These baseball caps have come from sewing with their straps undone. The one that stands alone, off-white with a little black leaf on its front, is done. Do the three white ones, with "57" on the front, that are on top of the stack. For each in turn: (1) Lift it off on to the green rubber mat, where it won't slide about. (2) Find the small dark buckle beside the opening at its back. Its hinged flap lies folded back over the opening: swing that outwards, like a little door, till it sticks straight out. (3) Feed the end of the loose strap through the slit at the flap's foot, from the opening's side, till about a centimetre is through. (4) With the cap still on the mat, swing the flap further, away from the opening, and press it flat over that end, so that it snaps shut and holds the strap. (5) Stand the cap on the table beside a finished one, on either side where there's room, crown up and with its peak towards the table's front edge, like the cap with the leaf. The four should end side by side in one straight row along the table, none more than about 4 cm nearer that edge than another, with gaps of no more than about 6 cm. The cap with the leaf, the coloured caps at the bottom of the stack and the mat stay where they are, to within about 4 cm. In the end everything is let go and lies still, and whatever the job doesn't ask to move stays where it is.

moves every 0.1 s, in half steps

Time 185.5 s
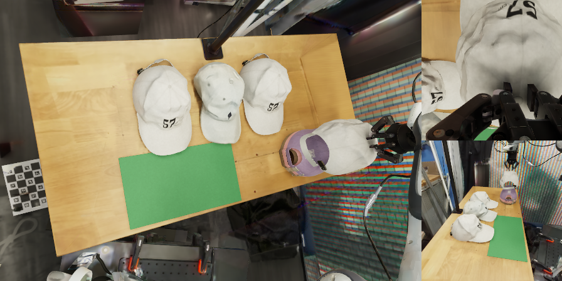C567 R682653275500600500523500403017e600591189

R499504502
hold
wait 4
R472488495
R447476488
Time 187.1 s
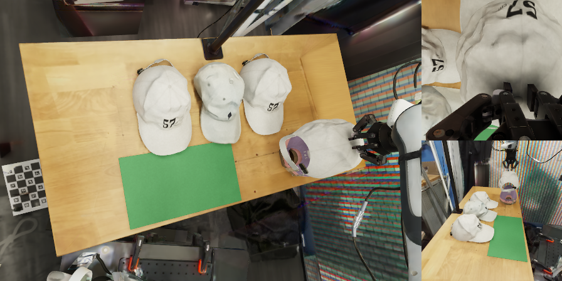C567 R658649273500600498524498403017e585574179

R408506455
R406506455506504502490
R395508455506504502490
R414504460506504500490
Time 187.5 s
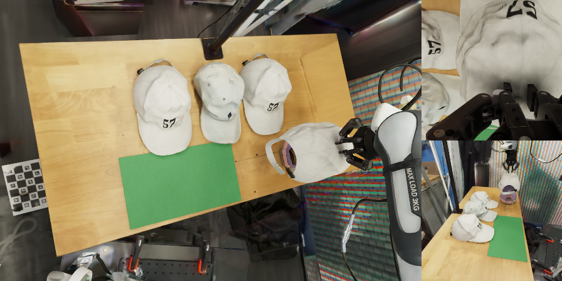C567 R648649270500600498523498403017e579568174

R410506460
R406510459
R397516456
R418514461
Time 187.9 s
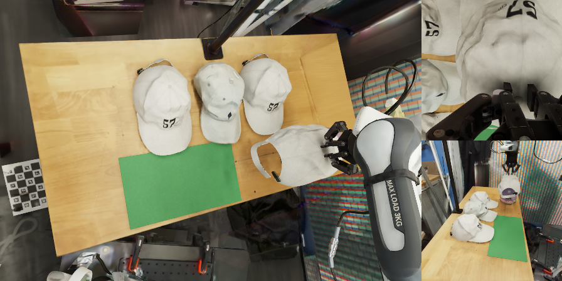C567 R635651267500600498523498403017e571564168

R416516460504506501490
R414520460506508502490
R404524458506510500490
R423520465506510500490
